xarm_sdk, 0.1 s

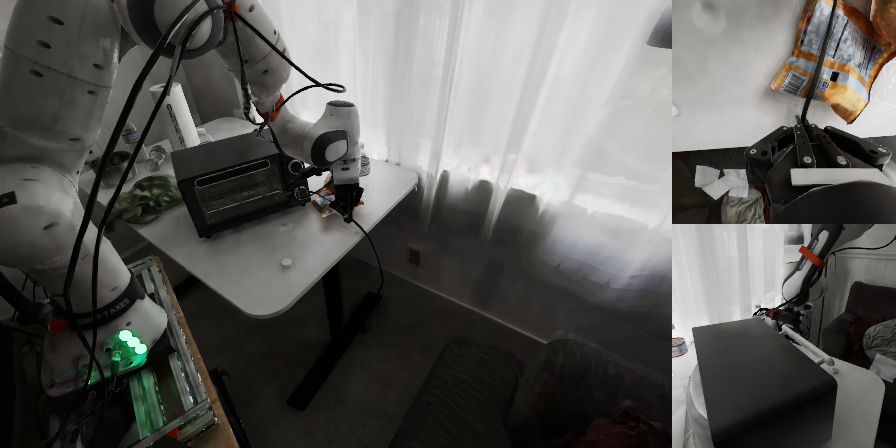R 596 57 25, 0 0 -100, 98 21 0, 6. Camera 145 -581 632, 42 66 -63, 81 -58 -6
arm.set_servo_cartesian([596.3, 57.0, 24.6, 180.0, -0.1, 102.1])
arm.set_gripper_position(62)

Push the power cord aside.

arm.set_servo_cartesian([586.6, 59.9, 50.8, 180.1, -0.1, 102.1])
arm.set_gripper_position(0)
